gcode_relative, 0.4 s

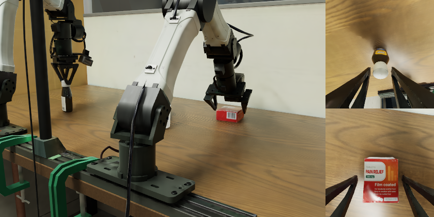R 564 -152 35, 50 8 -86, 16 -99 0, 94. L 306 357 112, 1 0 -100, -28 -96 -1, 41. Camera -391 -601 271, 78 59 -22, 60 -80 0

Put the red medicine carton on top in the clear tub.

T1 G91 G1 X-0.2 Y-0.4 Z2.0 A0.0 B-0.1 C0.1 S74.9
T2 G91 G1 X0.0 Y0.0 Z0.0 A0.0 B0.0 C0.0 S42.2
